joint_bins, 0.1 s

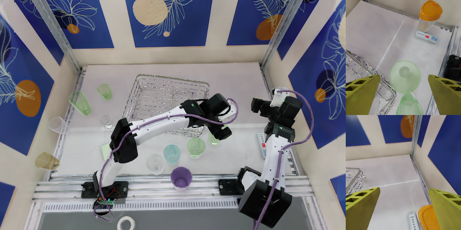R joints -28 52 42 -17 -16 -7, 304 -419 232, 88 -17 -44, -19 -98 0, 93. L joints -66 122 117 -46 0 1, 229 -208 182, 26 -55 -79, -91 -41 -1, 92. Camera -191 -7 950, 52 0 -85, -2 -100 -1

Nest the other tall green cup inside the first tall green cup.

128 128 128 128 128 128 255 128 127 127 129 128 128 255
